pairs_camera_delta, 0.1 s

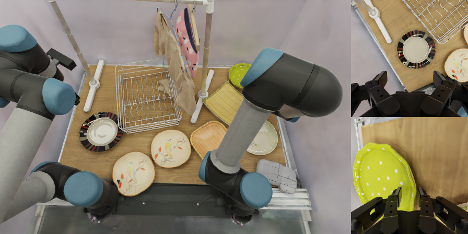R 413 -170 1162, 1 2 100, 1 100 -2, 30. L -398 -74 754, -4 40 92, 86 49 -18, 85. Camera 981, -1 -47 -88

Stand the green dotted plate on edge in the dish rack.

R: position x=+0 y=+1 z=+3 rotation rx=-0.1 ry=+0.0 rz=-0.1 grip=-12 | L: position x=+0 y=+0 z=+0
